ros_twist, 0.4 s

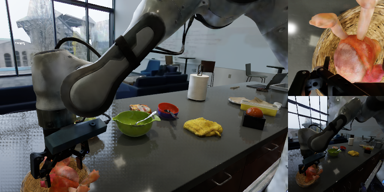R 402 505 73, -1 -2 -100, -23 97 -2, 87. Camera -48 588 439, 76 -59 -28, -60 -80 5

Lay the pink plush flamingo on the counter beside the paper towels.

twist: {linear: {x: -0.001, y: -0.001, z: -0.037}, angular: {x: 0.01, y: 0.00, z: 0.00}}
gripper: {position: 0.048}
